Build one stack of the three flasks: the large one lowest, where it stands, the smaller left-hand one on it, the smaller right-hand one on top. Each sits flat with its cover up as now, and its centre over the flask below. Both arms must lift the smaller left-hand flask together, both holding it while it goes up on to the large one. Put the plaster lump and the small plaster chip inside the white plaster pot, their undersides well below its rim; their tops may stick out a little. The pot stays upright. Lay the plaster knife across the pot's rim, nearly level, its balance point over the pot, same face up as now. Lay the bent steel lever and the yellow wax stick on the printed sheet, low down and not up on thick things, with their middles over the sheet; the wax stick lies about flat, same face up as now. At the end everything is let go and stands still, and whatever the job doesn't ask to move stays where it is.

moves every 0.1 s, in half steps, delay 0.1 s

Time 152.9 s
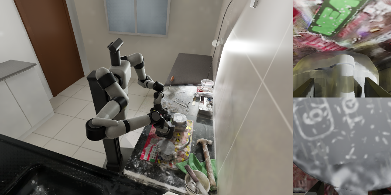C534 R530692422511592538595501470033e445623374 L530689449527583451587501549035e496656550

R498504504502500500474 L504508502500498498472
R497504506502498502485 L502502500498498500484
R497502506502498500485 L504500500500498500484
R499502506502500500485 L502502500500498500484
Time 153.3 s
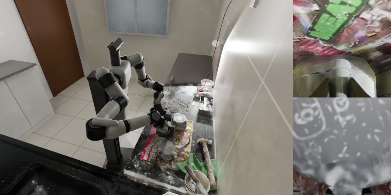C534 R531691421512592538595500469016e445623374 L530690450528583452587500549016e496655551

R498500504
R498502504
R498502504
R498500504
R498500504
R498500504
R498500504
R498500504
R500500504
R498500504
R498502504
R498502504
R498500504
R498490502 L500490500
R498476500 L498476502
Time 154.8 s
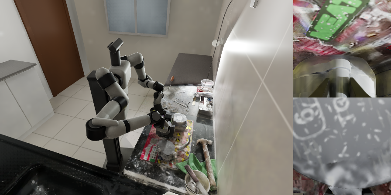C534 R531691422513592538595500469016e445623374 L530690451528583452587500550016e497654551

R498454500 L500450502e532462514
R504432496 L504430498e551438520
R505418495 L508416497
R500420496 L504416496
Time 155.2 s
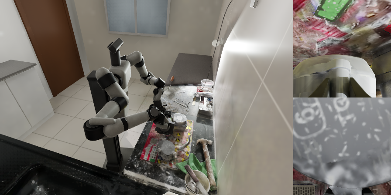C534 R530682422511591539595501469016e443624374 L529681451527584452587501550016e502648553

R502426500 L506422501
R508426503 L512422503
R528442515 L530440515e525436521
R547458525 L549454524e513450525
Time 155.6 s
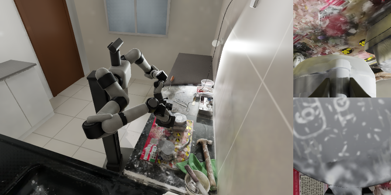C534 R531669423511591540595502468016e444620375 L530667452526584452587501549016e509636556

R565478537 L565478539
R573490542 L571488542
R578496545 L576496545
R578500543 L576498545
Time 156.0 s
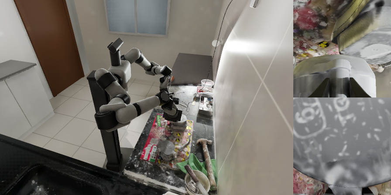C534 R543666432512591540595502468016e460606374 L542664460527584452587500549016e509632560

R567500536 L567500538e496484517
R558502529 L554502530e500468520
R539514520e547470523 L534510518
R525526507e532478516 L523520507
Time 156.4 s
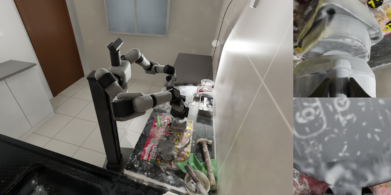C534 R553667439511591540595503469016e476596379 L553665468526584453587501550016e508631562

R516520498 L510522499e497486510
R511516493 L507514495e499474512
R514508496 L512504497
R514510496e511486507 L510508497
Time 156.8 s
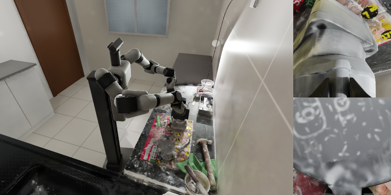C534 R555672440511591539595502469016e480594381 L554670469527584453587501550016e507629564

R513504494e509484507 L504506496
R504504496 L502502496e500490504
R504502496 L498502496e502490504
R504502496 L498504496
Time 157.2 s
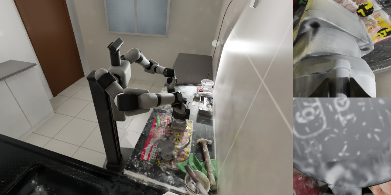C534 R556672440512591540595501469016e481592381 L555670469529583452586499550016e507629564

R504502496 L498502496
R504502496 L498502496
R504502496 L498502496
R504502496 L498502496
R504502496 L498502496
R504502496 L498502496
R502502496 L500502496
R502502498 L500500496
L498502496
L498502496
L498500496
L498500496
hold
L500500496
R500500496500498500518 L496500502500500500517
R499500494500498500518 L495500509500500500517
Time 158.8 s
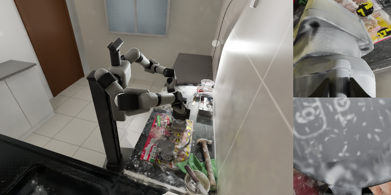C534 R556672440512591539595501469016e481592381 L556670469529583452586499551016e507627565

R499488488500500500527 L490488517500500500527
R494476485500500500514 L487476524500500502514
R488458467500502500508e462488482 L486458534500500500507e486442536
R487440455e445494476 L487452546e479424543
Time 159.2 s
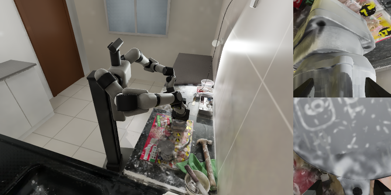C534 R554671438510592539596502470043e478593380 L553667471528583451586501551043e506624567

R471454439502518496500 L491462547506490503500
R454476431502532496500 L495482541509478509500
R434494419504542498500 L503496548514462515500
R428500412504546498500 L509502561516450520500
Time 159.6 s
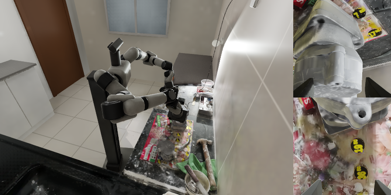C534 R546665426515592535590501457043e463600375 L551661478529585456580504560043e503612573

R424500412507550495500 L514504573519444522500
R423502408506550495500 L515502575519444522500
R409534408506550503500 L517504575519444522500
R411546408507550505500 L518504570519444522500
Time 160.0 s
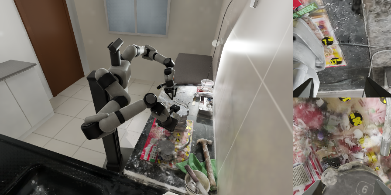C534 R532664407530591528572497431043e438625377 L553663491526594477551507586043e501601574

R428538416504544504500 L521502564519444522500
R441534426504538502500 L523502562517444522500
R460522448502528500500 L533504561510444517500
R474520463502520500500 L539510556503446512500
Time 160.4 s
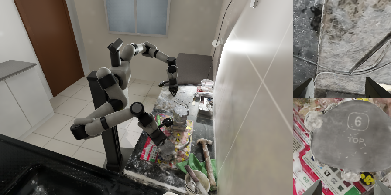C534 R518670390535591520548500412043e422636385 L558663504514599497506502600043e500596574

R486520485502508500500 L549520561499442508500
R493510495 L560520566497438508500
R498504496e496504504 L567518561497438508500
R500502496e496496502 L571514556497438508500
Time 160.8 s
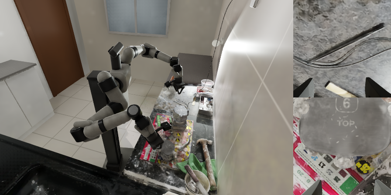C534 R516672389536591519545501411043e420641386 L568666515509600501469502595043e500598573

L568514545495438509500
L568512545495438509500
L560512533497446508500
L553514520497454506500
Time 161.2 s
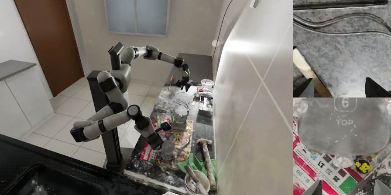C534 R516672388536591519545501411043e420641387 L583669525503600501430501571043e504602571

L554518500496464504500
L560522495496470502500e542518459
L570530482498472500495e552524442
L579534471500470498495
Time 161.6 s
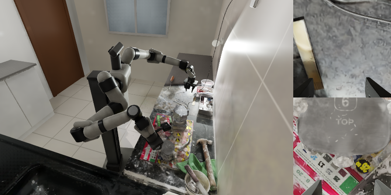C534 R516673388536591519545501411043e420641387 L594674528499600500413499549042e511608564

L566520462498478498495
L542516467498488500500
L517510486
L506502499
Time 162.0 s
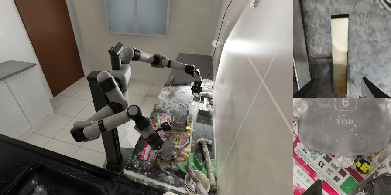C534 R516673388536591519545501411043e420641387 L606679522500600500407500537037e519612553

L500496504e500488500
L500496504
L502494502
L504492500
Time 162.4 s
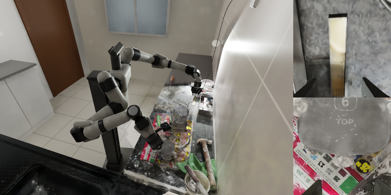C534 R516673388536591519545501411043e420641387 L605680523499600501406499535037e520612552

L502494500
L502496500
hold
hold
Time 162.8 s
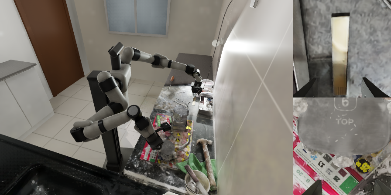C534 R516673388536591519545501411043e420641387 L606679523500600500406500535037e520612552

hold
hold
L503514510
L504528520
L508554533500500500500
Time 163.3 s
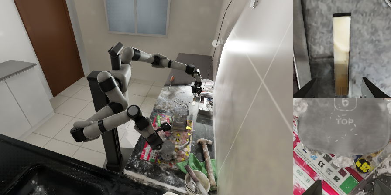C534 R516673388536591519545501411043e420641387 L607680523500600500407500536037e520613551

L508574535
L501582522
L497576506
L497552494
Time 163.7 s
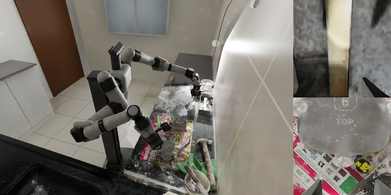C534 R516673388536591519545501411043e420641387 L608693529501600500407501536037e521618549

L500534496
L500522500
L500522504
L498516502
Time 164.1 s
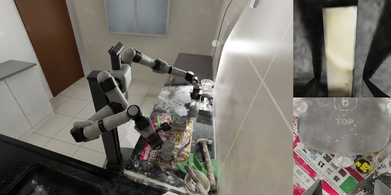C534 R516673388536591519545501411043e420641387 L608699529501600500407501537037e522621547

L496510502
L496510502500500502495
L496508502500500502495
L496510502500500502492
